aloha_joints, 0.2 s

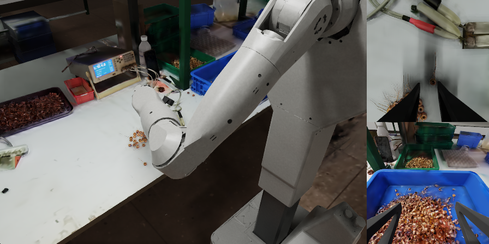R joints 31 -5 -3 125 -3 -27 0, 447 -260 175, 92 -2 -39, -1 -100 4, 89. L joints 6 51 -31 -96 -14 23 63, 467 285 35, 7 -33 -94, -99 -11 -4, 29. Camera -349 883 858, 58 -53 -62, -67 -74 0
[0.109, 0.886, -0.538, -1.680, -0.252, 0.395, 1.096, 0.32, 0.535, -0.080, -0.060, 2.176, -0.056, -0.475, -0.003, 0.99]

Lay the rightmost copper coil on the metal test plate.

[0.099, 0.880, -0.541, -1.667, -0.253, 0.384, 1.078, 0.31, 0.539, -0.081, -0.063, 2.171, -0.058, -0.466, -0.001, 0.99]
